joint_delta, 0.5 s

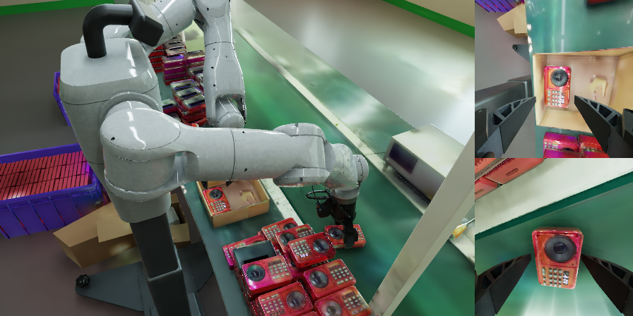R joints -11 -79 -49 -43 -6 -28 44, 534 -198 27, 9 -18 -98, 33 93 -14, 89. L joints -19 -76 55 -120 84 -37 -1, 210 74 108, -15 0 -99, 99 0 -15, 78. Camera -1 -632 878, 28 69 -67, 93 -37 0

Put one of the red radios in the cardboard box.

R490495500518499495493442
